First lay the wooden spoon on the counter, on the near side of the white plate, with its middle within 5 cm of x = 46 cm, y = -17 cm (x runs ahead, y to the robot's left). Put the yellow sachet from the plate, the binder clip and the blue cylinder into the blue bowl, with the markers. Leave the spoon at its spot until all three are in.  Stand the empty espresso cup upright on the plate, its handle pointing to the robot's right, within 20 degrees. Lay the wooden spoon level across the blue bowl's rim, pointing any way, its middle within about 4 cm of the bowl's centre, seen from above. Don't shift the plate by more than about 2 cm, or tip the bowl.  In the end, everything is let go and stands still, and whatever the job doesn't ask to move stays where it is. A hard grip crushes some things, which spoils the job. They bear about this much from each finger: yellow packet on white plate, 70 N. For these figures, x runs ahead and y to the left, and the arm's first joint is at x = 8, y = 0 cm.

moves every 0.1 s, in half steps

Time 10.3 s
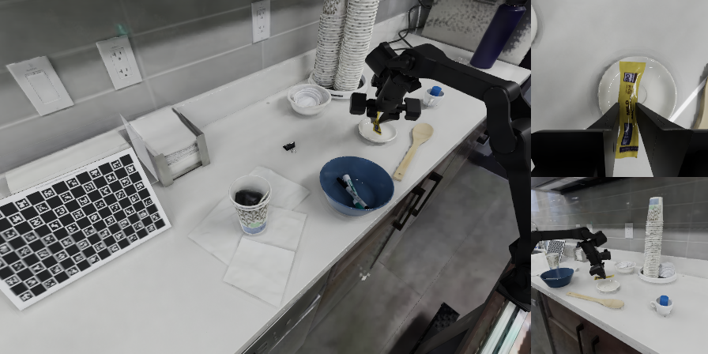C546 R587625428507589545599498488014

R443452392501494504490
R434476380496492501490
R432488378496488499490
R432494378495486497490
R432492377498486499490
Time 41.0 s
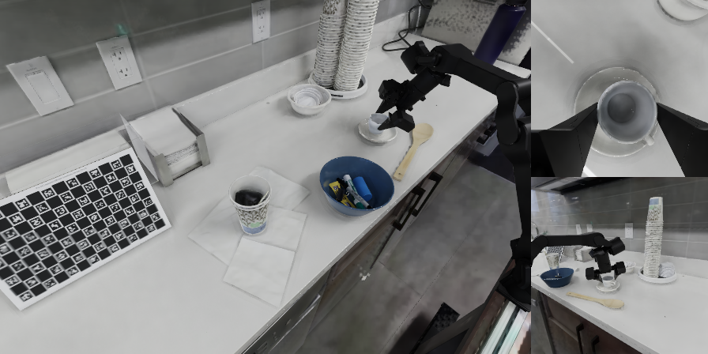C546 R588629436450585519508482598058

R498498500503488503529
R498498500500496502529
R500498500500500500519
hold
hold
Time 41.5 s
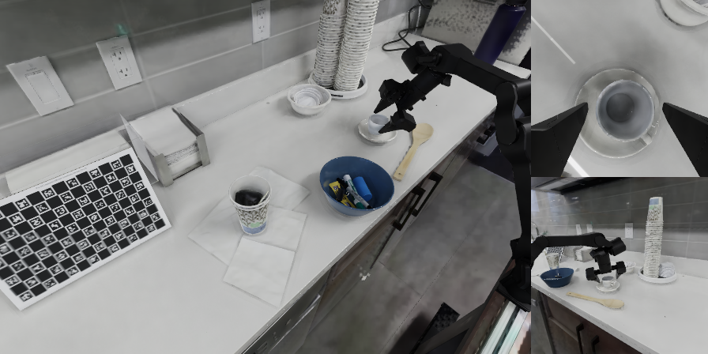C546 R588629435449584518505482598086

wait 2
R502486500502500501500
R503476497504500501500
R513452493510498500500
R518436490514496499500
R532452480518478488491
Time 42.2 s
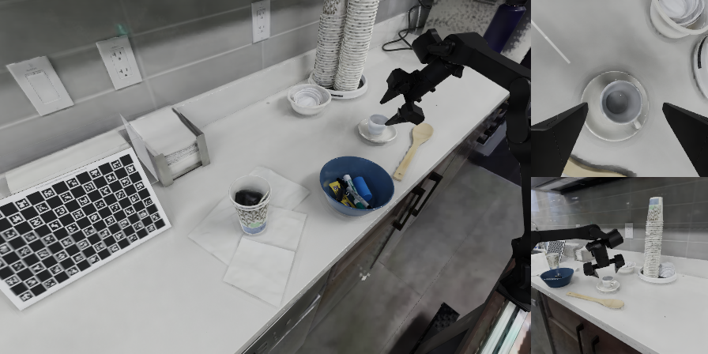C546 R590619434448582523502474597081

R544480471517464477491
R556506458514446466491
R563516454512438462490
R563518452508432463487
R563520452504430464493
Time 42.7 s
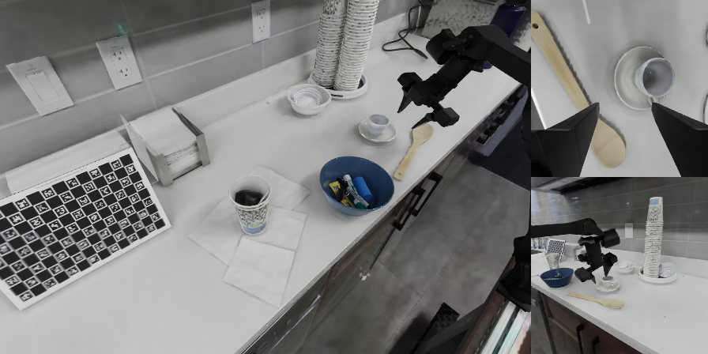C546 R603620422463592509448471580056

R555516456501438471489
R550514461500442475500
R535510475498460484493
R521506485498476490500
R509502494499490496500
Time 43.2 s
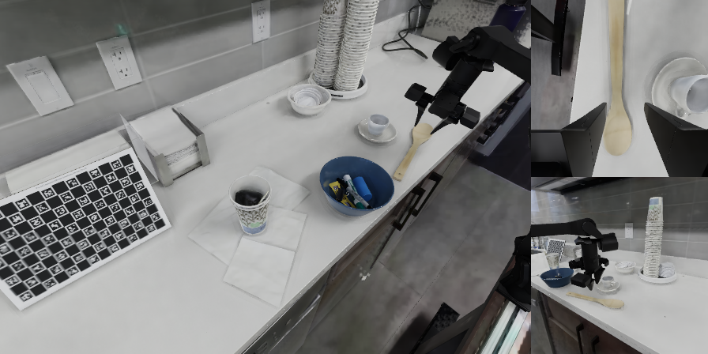C546 R611622414475597497419481555045

R503502497
hold
hold
hold
R500512500498500499500
R498522500493500497500
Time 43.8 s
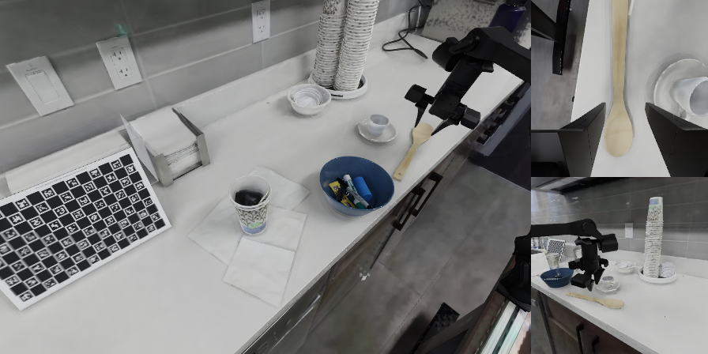C546 R612623414476597496418482555045

R498546500488500495500
R498562500484500494500
R498560500486500495500
R499546502491500496500
R498532500
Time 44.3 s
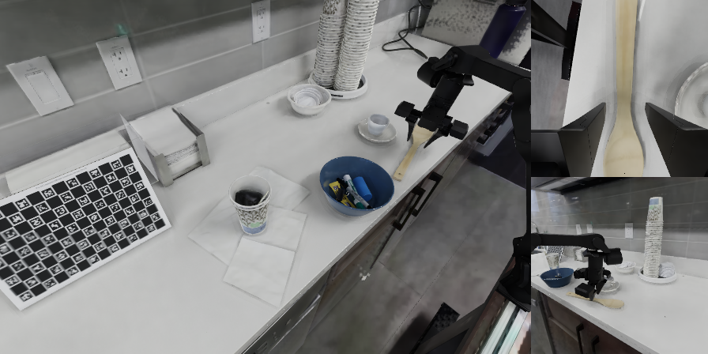C546 R611636414480597486417491556045

R500526500496500499500
R500516500498500500460
R500506500500500500460
R498502500500500500470
R500500500500500500486
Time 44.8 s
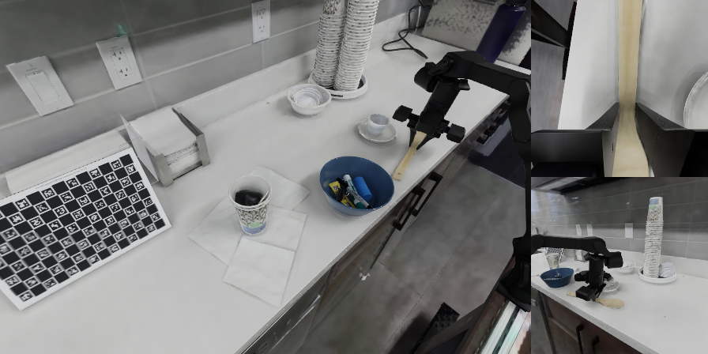C546 R611639414480597485417492556015

R500500500500500500486
R500502500500500500486
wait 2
R500484498502500501490
R498470499507500503490
R495434495515500503490
R492406494524500505490
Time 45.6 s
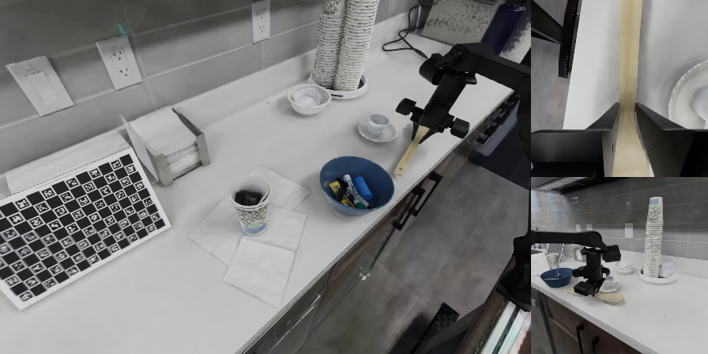C546 R610630414479597492417486555015

R482400484524502507490
R472410476520504506490
R443446452507512504490
R418476433497518505490
R400498419489520505490
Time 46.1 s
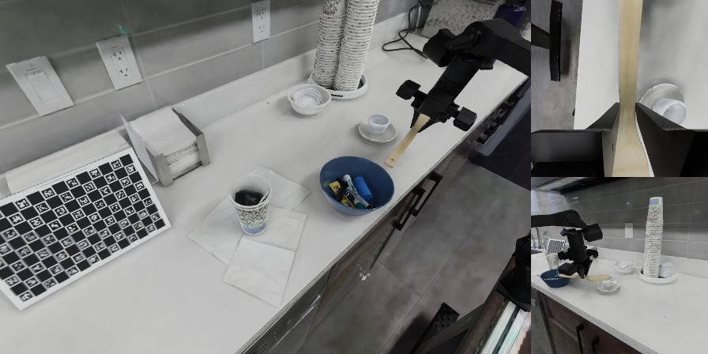C546 R597615403476597502423480561015

R397502413487518505490
R395500412486518503490
R395500412486518501490
R395500412488518501490
R395500412488518501490
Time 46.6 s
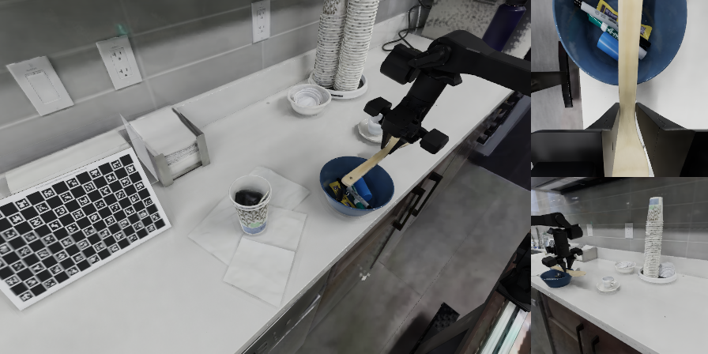C546 R571615381475597495434486574015

R403500420487516499490
R413500428489514498490
R441500450493512497490
R462500468496508499490
R485500487
